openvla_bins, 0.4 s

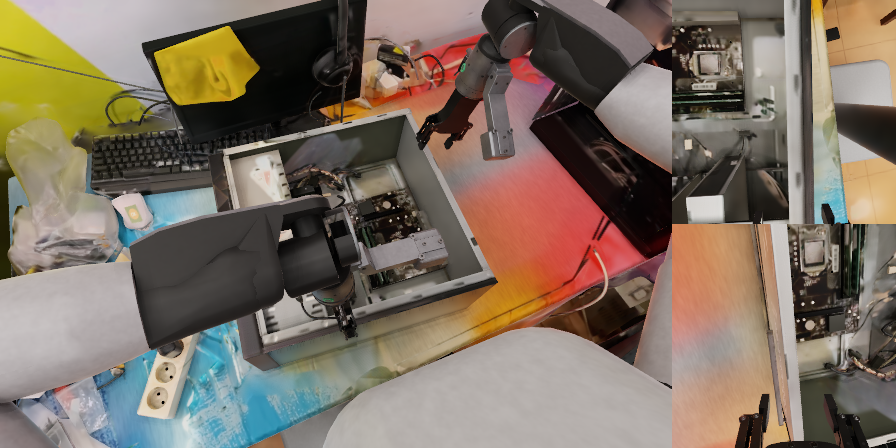R 201 -164 764, -19 45 87, -97 7 -25, 51. L 12 140 624, 10 44 89, 30 84 -45, 58. Camera 832, 0 -45 -89

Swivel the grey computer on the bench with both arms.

127 136 127 122 149 110 182 133 131 127 127 123 132 210
